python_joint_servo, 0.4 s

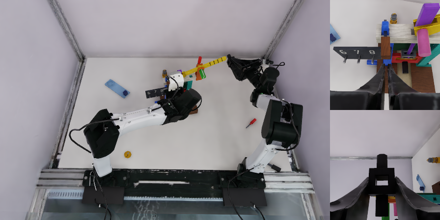R joints -13 103 55 49 -40 91, 486 -278 258, 89 46 1, 1 0 -100, 34. L joints -59 104 79 -18 -66 -39, 349 16 219, 93 23 -27, 24 -97 0, 0. Camera -185 27 990, 49 1 -87, 1 -100 -1
right.servo_j([-0.225, 1.794, 0.960, 0.848, -0.693, 1.587])
right.gripper.move(0.034)
left.servo_j([-1.021, 1.807, 1.378, -0.316, -1.157, -0.686])
left.gripper.move(0.000)

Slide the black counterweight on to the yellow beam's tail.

right.servo_j([-0.226, 1.804, 0.966, 0.833, -0.701, 1.591])
right.gripper.move(0.000)
